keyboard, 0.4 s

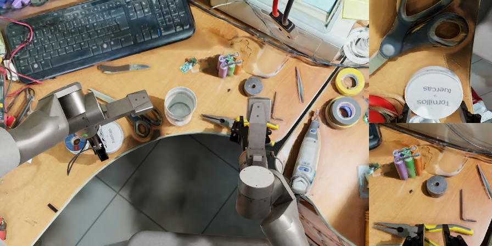R 148 1200 320, 4 69 72, 100 2 -7, 26. L -207 1250 288, -1 100 0, 42 0 -91, 70. Camera 1264, 0 97 26, 100 0 0

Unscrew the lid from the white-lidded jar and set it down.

R> d37 f4 w25 k5 e4 x12
